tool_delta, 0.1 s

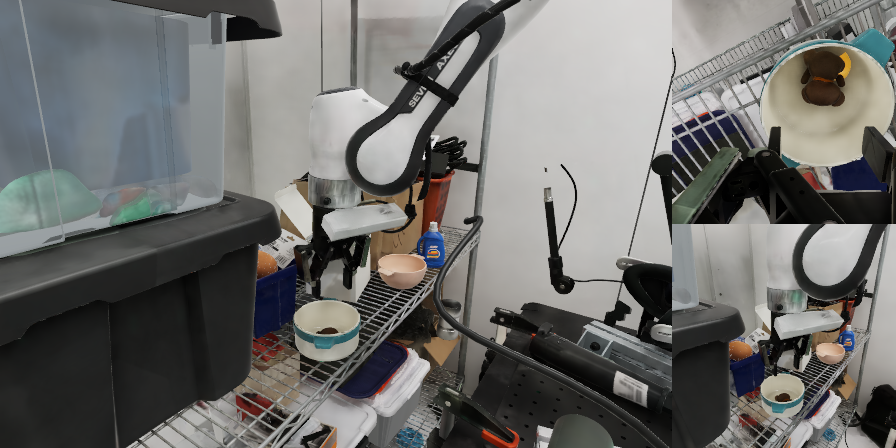R -7 336 666, -3 100 8, -86 2 -50, 62. Camera 453, 0 30 95, 100 0 0

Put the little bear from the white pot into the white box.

R501514522498510500501
